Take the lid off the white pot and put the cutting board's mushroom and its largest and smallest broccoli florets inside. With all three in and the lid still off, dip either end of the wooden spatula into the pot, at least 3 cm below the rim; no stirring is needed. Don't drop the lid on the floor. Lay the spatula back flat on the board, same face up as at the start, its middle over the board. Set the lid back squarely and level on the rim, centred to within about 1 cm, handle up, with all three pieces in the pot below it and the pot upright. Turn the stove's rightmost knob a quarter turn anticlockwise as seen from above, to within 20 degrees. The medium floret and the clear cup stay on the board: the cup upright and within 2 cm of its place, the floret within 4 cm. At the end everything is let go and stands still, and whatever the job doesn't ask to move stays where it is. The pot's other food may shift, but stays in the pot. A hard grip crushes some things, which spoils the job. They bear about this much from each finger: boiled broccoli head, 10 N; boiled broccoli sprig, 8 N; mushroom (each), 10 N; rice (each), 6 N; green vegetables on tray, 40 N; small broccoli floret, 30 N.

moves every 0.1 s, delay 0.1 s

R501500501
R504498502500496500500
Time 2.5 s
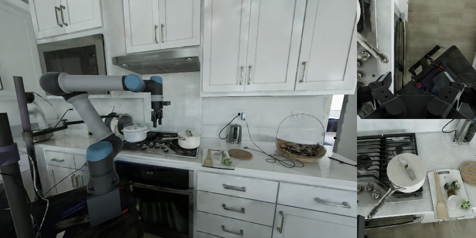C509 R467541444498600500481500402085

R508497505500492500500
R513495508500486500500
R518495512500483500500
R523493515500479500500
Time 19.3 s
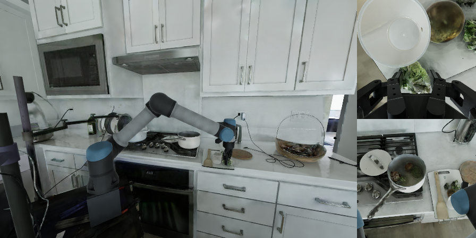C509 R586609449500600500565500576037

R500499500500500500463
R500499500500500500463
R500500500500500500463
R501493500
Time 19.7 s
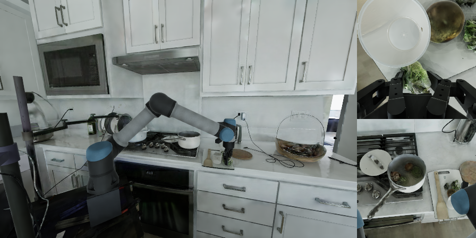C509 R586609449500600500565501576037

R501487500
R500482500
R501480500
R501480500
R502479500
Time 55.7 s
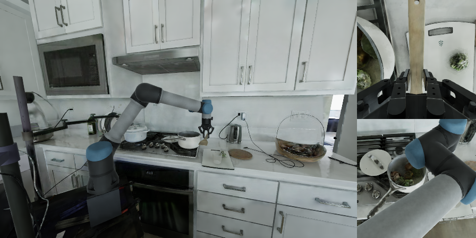C509 R555567499500600500593500464024

R466417533
R475445521
R487475509
R497494503
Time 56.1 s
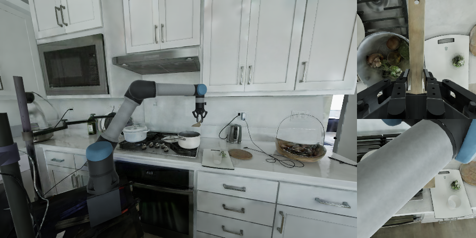C509 R546544508500600500593500464024

hold
hold
R500502500
R500502500
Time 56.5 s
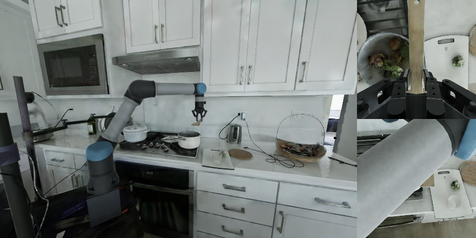C509 R546544508500600500593500464024

R500502500
R500502500
R500502500
R500502500
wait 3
R500503502
R500506507502501499490
R499511515505502497490
R498515522508504494490
R496517528510505493490
R493517532512506492490
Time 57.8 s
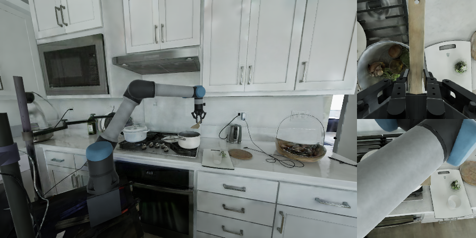C509 R545550515506600508591498460024

R489517534514506492490
R485516534515506491490
R482514532515505492490
R479511530515504492490
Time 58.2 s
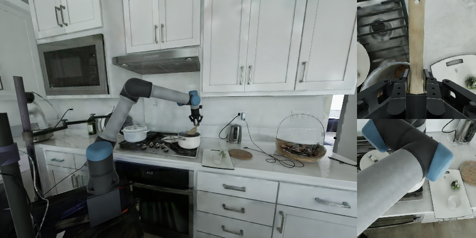C509 R541558527516596524588497453024

R477508527514504493490
R476506523513503494490
R478503518511503496490
R482500513509502497490
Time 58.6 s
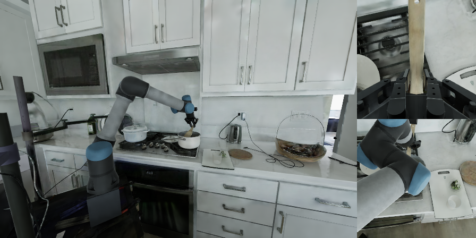C509 R533563536524589538586499448024

R488497508506501498490
R494496503503500498490
R498495501
R499495500
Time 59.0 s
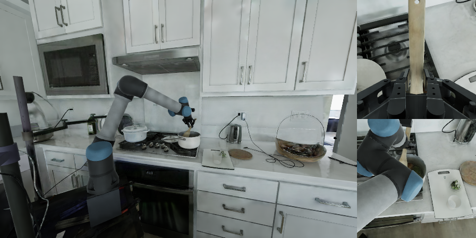C509 R530563537526587542585500447024

R500495501
R500495500
R500494500
R500496500
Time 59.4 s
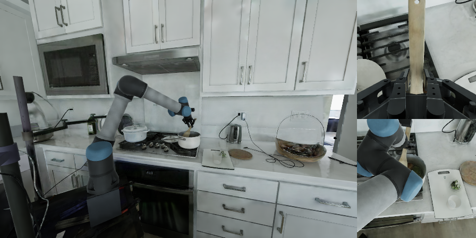C509 R530563538526587542585500447024

R500498500
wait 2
R502499499
R506497497498499501490
R513494492495499502490
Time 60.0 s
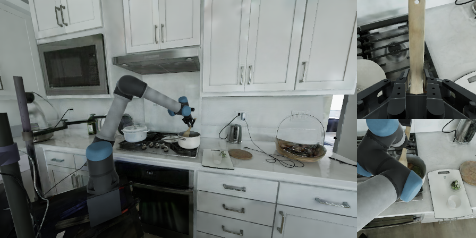C509 R530562537526587542585500448024

R519491487492498503490
R524490482489498504490
R526488478488497505490
R526485473486497505490
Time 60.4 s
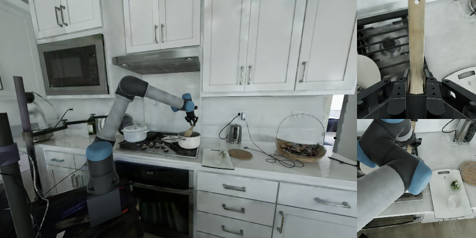C509 R537557532521592532587497450024

R524482469486496506490
R521480466485495507490
R517479465486495508490
R513479464487495508490
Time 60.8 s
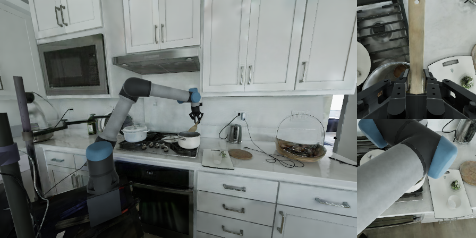C509 R545549520512598516590496456024

R509479465488495508490
R506480468490495508490
R503483473491496507490
R502488479493497505490
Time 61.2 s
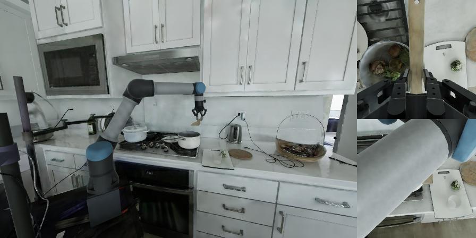C509 R547540509503600504593499462024

R502494486496498503490
R502500493
R502503498
R501503499
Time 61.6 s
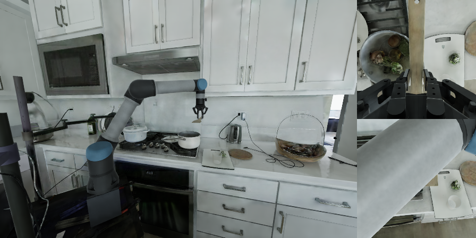C509 R547538506500600500593500464024

R501503499
R501504499
R501503500
R501502500
hold
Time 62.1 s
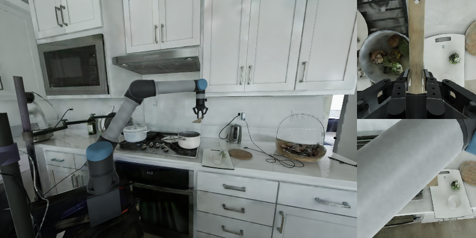C509 R547538506500600500593500464024

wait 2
R504509498
R514531493
R525561485
R532590476
R532608467
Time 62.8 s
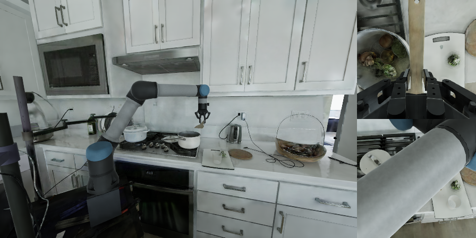C509 R554556501500600500593500464024

R526616460
R517614457
R506602459
R500581466
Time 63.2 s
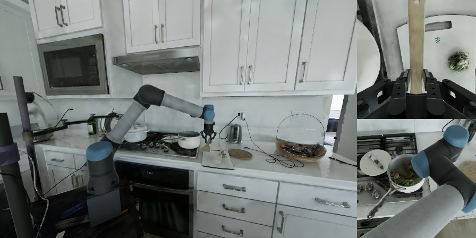C509 R562596487500600500593500464024

R497552477
R498524490
R498507497
R498502500
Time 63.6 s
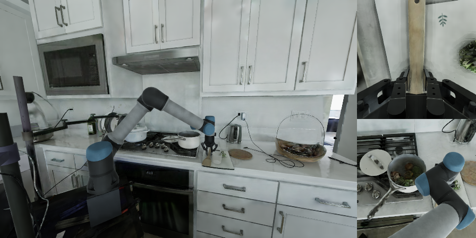C509 R562608481500600500593500464024

R499502500
hold
R499500500500500500514
R499500500500500500512
